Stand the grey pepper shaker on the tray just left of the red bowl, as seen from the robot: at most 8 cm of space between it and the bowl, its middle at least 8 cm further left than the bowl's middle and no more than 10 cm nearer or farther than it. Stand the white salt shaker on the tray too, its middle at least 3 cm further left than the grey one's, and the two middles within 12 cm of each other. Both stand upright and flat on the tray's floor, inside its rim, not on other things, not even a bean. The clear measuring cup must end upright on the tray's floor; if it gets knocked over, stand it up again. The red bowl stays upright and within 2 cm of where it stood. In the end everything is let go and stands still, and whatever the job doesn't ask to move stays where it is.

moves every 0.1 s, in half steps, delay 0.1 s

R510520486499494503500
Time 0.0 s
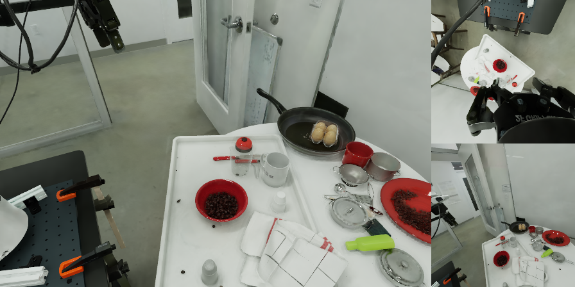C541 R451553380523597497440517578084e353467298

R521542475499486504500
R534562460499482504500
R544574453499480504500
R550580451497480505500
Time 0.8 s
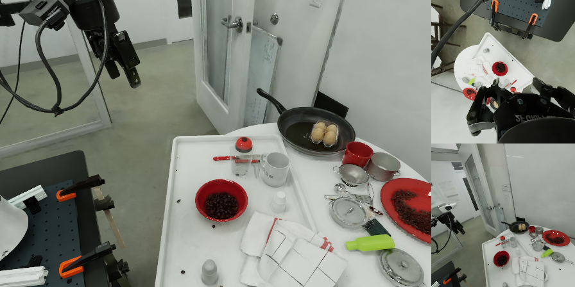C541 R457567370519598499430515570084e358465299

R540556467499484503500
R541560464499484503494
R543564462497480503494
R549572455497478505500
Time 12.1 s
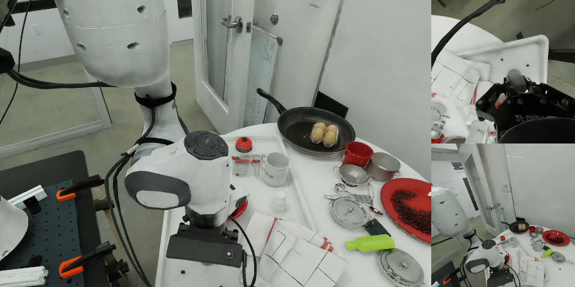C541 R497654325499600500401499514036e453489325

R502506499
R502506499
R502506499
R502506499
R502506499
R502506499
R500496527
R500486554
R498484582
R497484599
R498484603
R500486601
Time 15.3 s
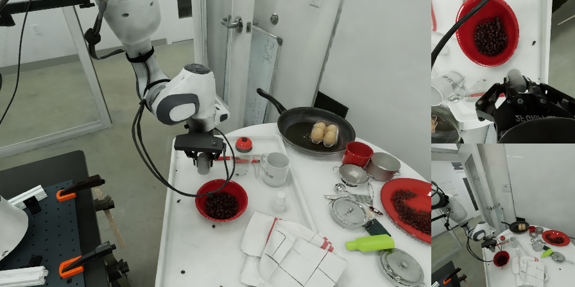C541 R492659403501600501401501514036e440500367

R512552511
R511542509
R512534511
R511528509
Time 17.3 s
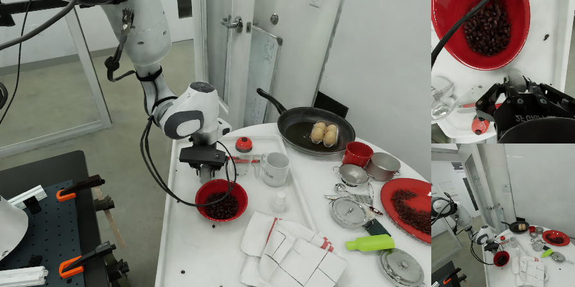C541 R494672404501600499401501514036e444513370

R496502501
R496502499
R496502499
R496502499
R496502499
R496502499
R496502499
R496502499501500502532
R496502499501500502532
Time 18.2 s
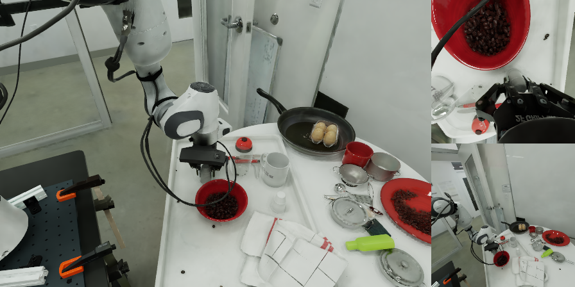C541 R494672404500600500401500514036e444513370

R496502499501500502532
R502498499500500500525
R508492500499500498517
R511488501501500497509
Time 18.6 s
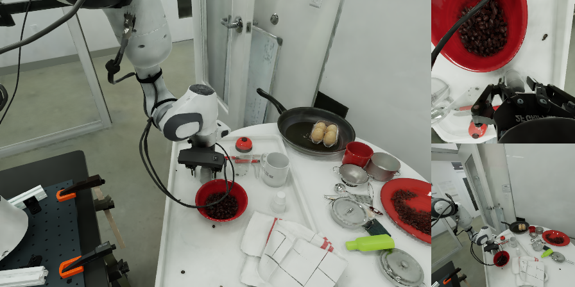C541 R492674404499600500401499514064e444514370

R508490500
R505490496
R503492497
R501492497
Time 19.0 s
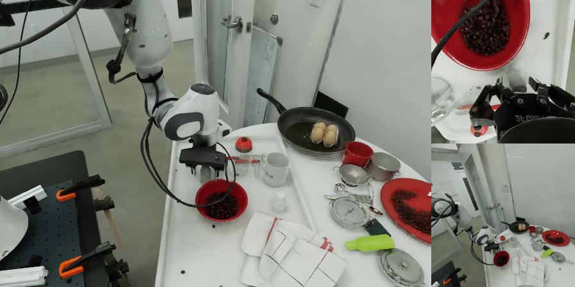C541 R493674405500600500401500515069e444514370

R499492498
R499494498
R497494497
R496496495
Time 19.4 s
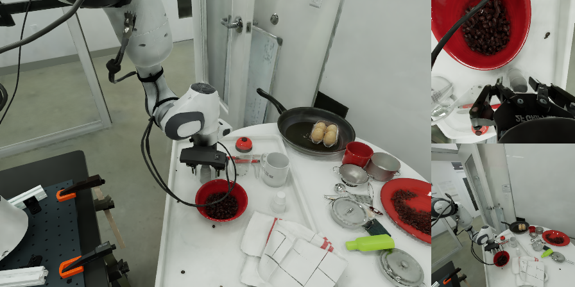C541 R494673405500600500401500515069e444513370

R494474495
R495452497
R503420495
R506398492
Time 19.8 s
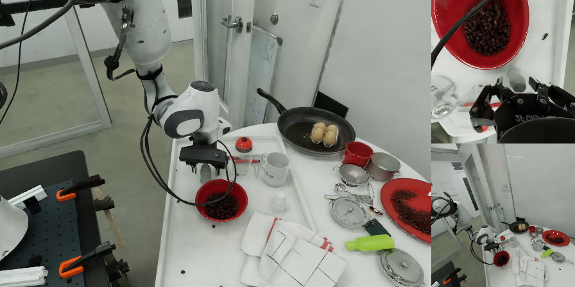C541 R494670405500600501401500515069e444510369

R526398477
R543408464495498504500
R560436452495496506500
R573464444495496506500
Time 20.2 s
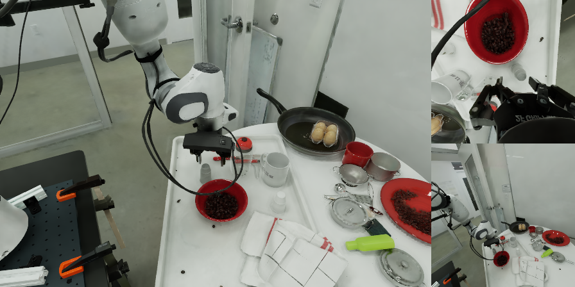C541 R500656403502600501401502516069e442501365

R560486452497496505500
R566502456497498505500
R572508463497496503500
R564510476497496503500
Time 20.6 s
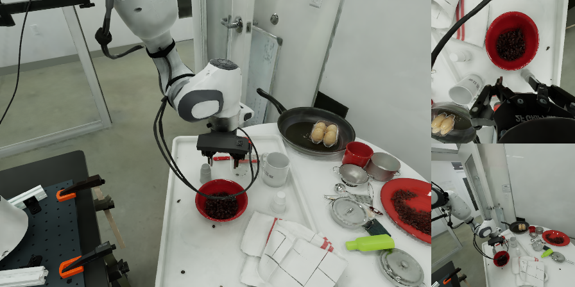C541 R509651395501600501401501516069e445498360

R572514476497496503500
R579520471497496503500
R570522476497496503500
R578524469
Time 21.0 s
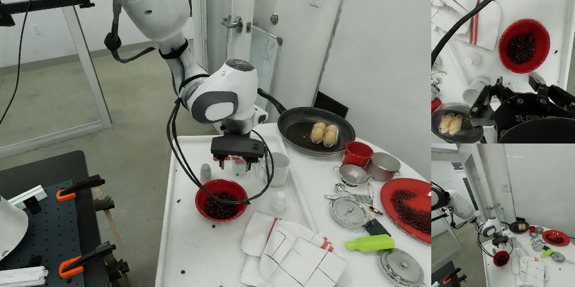C541 R519650390501600501401501516069e448500356

R584524468497496503500
R574522475
R581522471
R585522469
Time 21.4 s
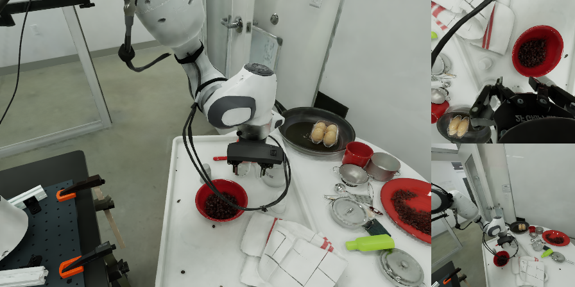C541 R529650384502600501401501515069e452503353

R574522475
R574524475
R568524477
R563524480
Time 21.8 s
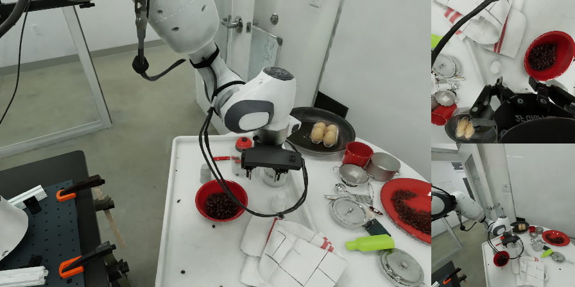C541 R538650379501600501401501515069e456507350

R555522483
R543522489
R537522493
R532522494
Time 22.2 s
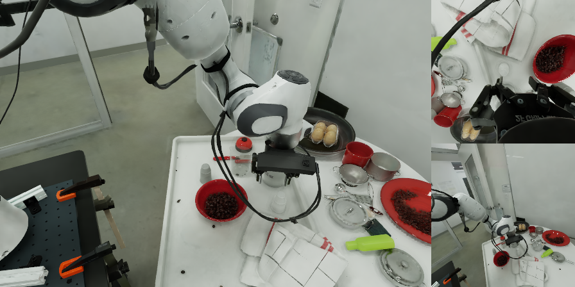C541 R545650376502600501401501515069e458511348

R530520495
R529520493
R529518491
R529518491
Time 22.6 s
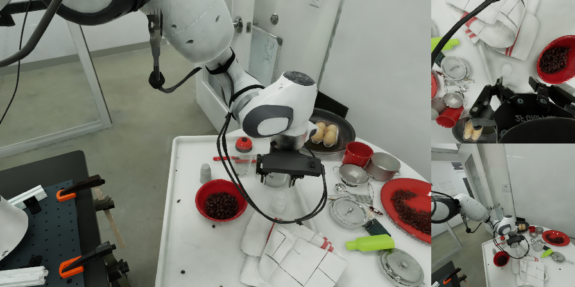C541 R548651375501600501401501515069e459513347

R527518492
R522520495
R516520497
R510520499
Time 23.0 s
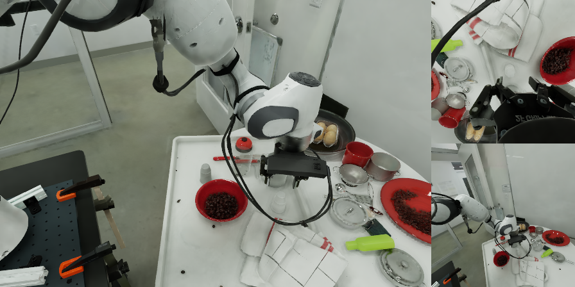C541 R550651374502600501401501515069e460514347

R508518500
R508518500
R509516501
R511514501
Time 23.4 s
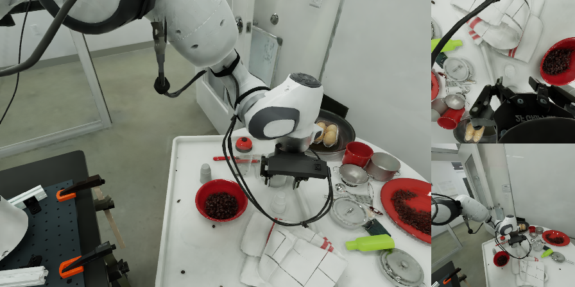C541 R550652374501600500401501514069e460515346

R509510501
R507504502
R505500503
R501496504
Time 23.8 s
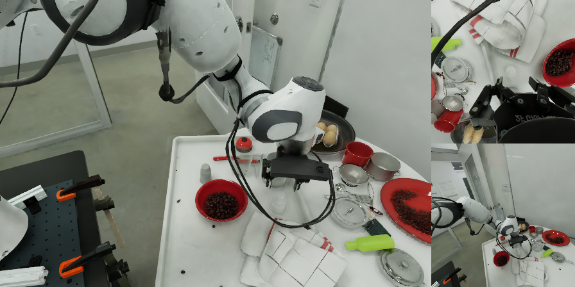C541 R551654374500600500401500513069e461518346

R499496503
R496498501
R496498499
R496498499
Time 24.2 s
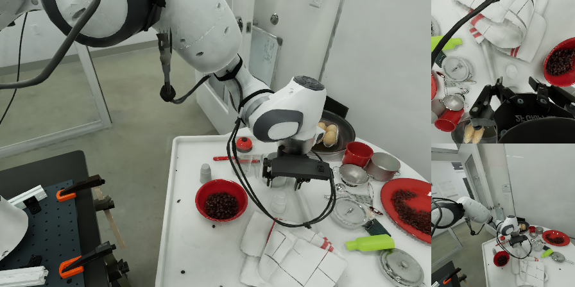C541 R552653374500600500401500513069e462518346

R495498497
R496498499
R496498499
R496498499
R498524501
R501548502
R503568503
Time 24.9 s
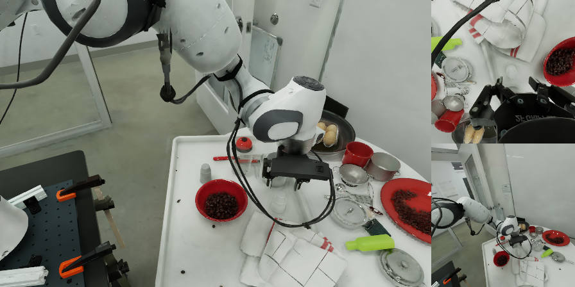C541 R551654374500600500401500514069e462519346

R509576503
R517572507
R523562507
R526542509
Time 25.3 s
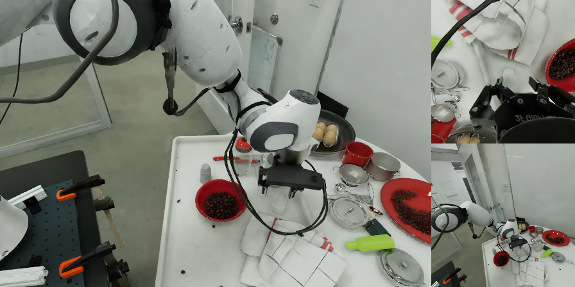C541 R549663374497600499401497514069e463525347

R528534508503500495500
R525528507503500495500
R523528507503500495500
R520530504503502495500
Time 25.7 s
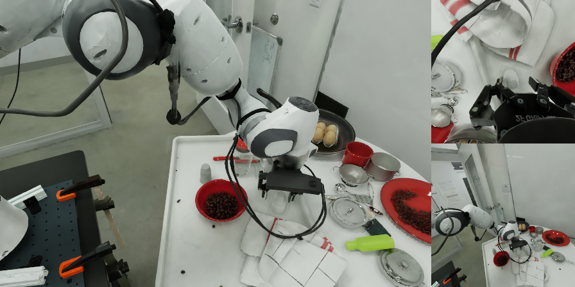C541 R550667374497600498401498514069e463530347

R520528504
R520528504
R520526504503500495500
R518522505503500495500
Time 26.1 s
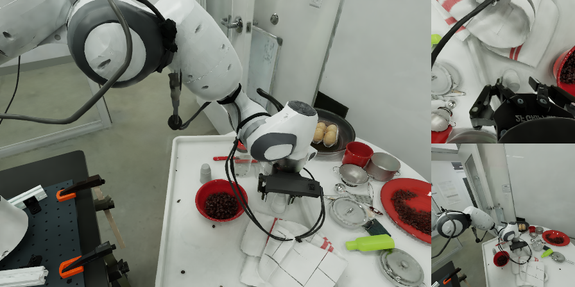C541 R550670374497600498401498514069e464532347

R518516505503500495500
R518512505503500495500
R518508505503500495500
R518508505503500495500
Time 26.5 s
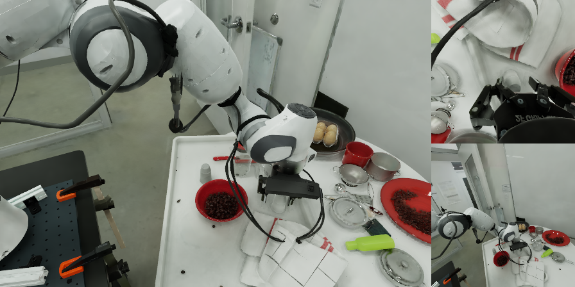C541 R550672374498600498401498514069e464534347

R516508503
R511508503
R507506502
R503502501
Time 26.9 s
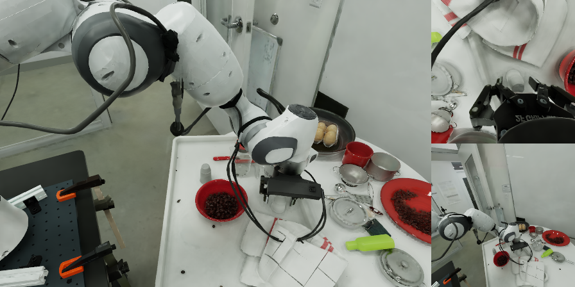C541 R552672374499600499401499514069e464535346

R501500502
hold
hold
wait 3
R497498499500500500460
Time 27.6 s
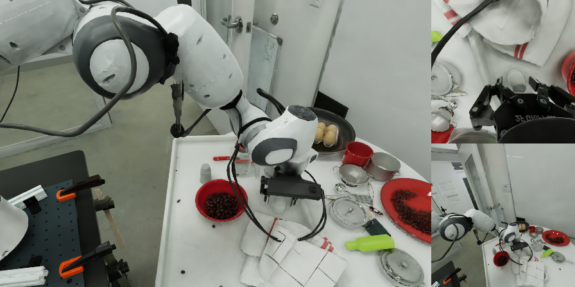C541 R552673375500600500401500514069e464536346

R497498499500500500460
R497498499500500500460
R497498499500500500460
R497498499500500500460
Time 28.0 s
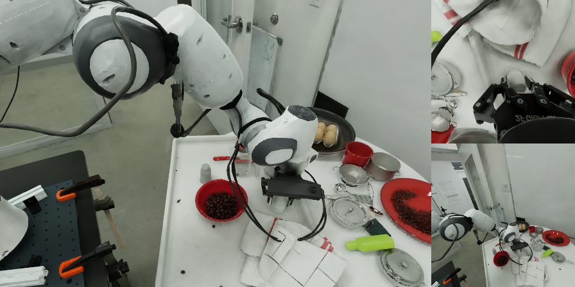C541 R553673375500600500401500514044e464536346

R497498499500500500461
R497498499500500500464
R497498499500500500464
R497498499500500500464
